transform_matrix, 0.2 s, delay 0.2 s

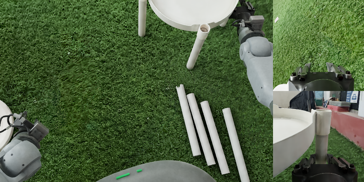R 718 -537 189, 92 -20 -34, -21 -98 0, 28. L 464 280 175, 61 6 -79, -66 -52 -55, 40. Camera 119 8 1248, 30 -8 -95, -26 -96 0
right matrix: 0.335 -0.207 0.919 0.718 -0.067 -0.978 -0.195 -0.537 0.940 0.004 -0.341 0.189; gripper: 0.028
left matrix: 0.443 -0.656 0.611 0.464 -0.852 -0.520 0.060 0.280 0.278 -0.547 -0.789 0.175; gripper: 0.040

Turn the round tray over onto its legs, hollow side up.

right matrix: 0.325 -0.245 0.913 0.712 -0.080 -0.969 -0.232 -0.575 0.942 0.002 -0.335 0.193; gripper: 0.000
left matrix: 0.439 -0.634 0.636 0.437 -0.876 -0.459 0.148 0.317 0.198 -0.622 -0.757 0.154
